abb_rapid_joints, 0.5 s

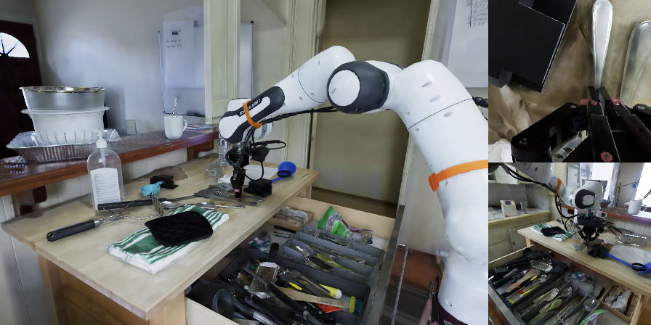R joints -10 37 -1 -84 0 121 -38, 706 -123 18, 0 0 -100, -47 88 0, 8. Camera 26 629 430, 63 -73 -28, -75 -66 1
MoveAbsJ [-9.6,36.8,-0.5,-84.0,0.3,121.5,-38.4], vmax, fine, tool0;
g_MoveTo 7.7;

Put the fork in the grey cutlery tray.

MoveAbsJ [-9.6,33.3,-0.5,-81.0,0.2,114.6,-38.4], vmax, fine, tool0;
g_MoveTo 0.0;
